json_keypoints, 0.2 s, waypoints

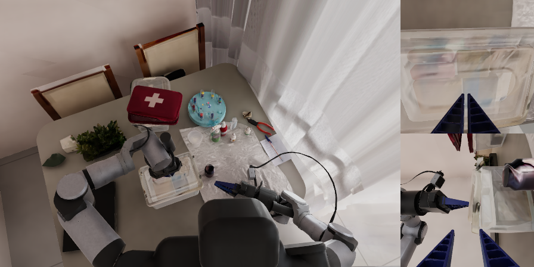R 325 -35 125, 42 90 9, 2 9 -100, 36. L 365 151 139, 3 -10 -99, 29 -95 10, 7. Camera 18 52 1320, 40 -2 -91, -5 -100 0
{"right": {"points": [274.7, -143.5, 114.2, 324.5, -37.6, 152.8, 325.6, -32.6, 97.4]}, "left": {"points": [360.9, 163.4, 258.8, 368.8, 138.8, 140.9, 361.0, 164.2, 138.1]}}

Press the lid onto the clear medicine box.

{"right": {"points": [276.1, -173.2, 140.5, 325.7, -67.6, 180.1, 327.0, -62.2, 124.2]}, "left": {"points": [361.0, 163.5, 259.1, 368.8, 139.1, 141.2, 361.1, 164.1, 138.4]}}
